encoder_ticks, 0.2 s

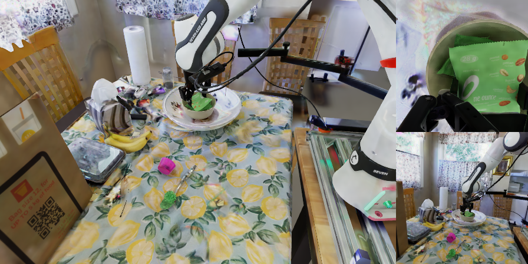R joints -31 44 -7 -102 -5 143 12, 498 -408 80, -10 -8 -99, 70 70 -13, 69. Camera 369 456 664, 11 -75 -66, -99 -14 0
1698,2549,1968,892,1997,3678,2180,69

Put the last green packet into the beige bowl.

1698,2548,1965,898,1996,3676,2181,29
